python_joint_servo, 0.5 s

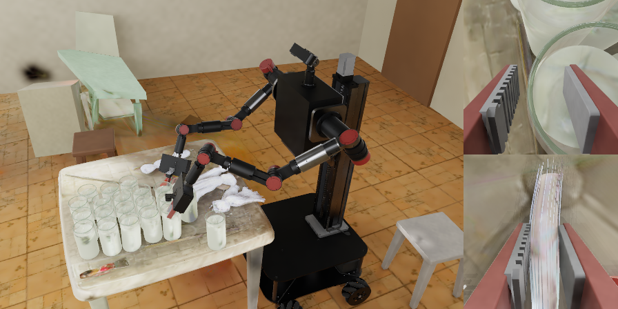R joints 147 -100 -73 -39 9 70 -53, 627 -131 19, 41 43 -80, 73 -69 0, 16. L joints -145 -105 118 -54 -5 81 -20, 685 179 149, 49 -11 -87, -22 -98 0, 27. Camera 875 1408 1265, -29 -77 -56, -94 35 0
right.servo_j([2.562, -1.752, -1.272, -0.681, 0.152, 1.224, -0.931])
right.gripper.move(0.016)
left.servo_j([-2.534, -1.839, 2.052, -0.943, -0.087, 1.407, -0.344])
left.gripper.move(0.027)

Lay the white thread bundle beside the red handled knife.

right.servo_j([2.561, -1.751, -1.272, -0.677, 0.153, 1.220, -0.933])
right.gripper.move(0.000)
left.servo_j([-2.527, -1.840, 2.055, -0.937, -0.082, 1.401, -0.347])
left.gripper.move(0.022)
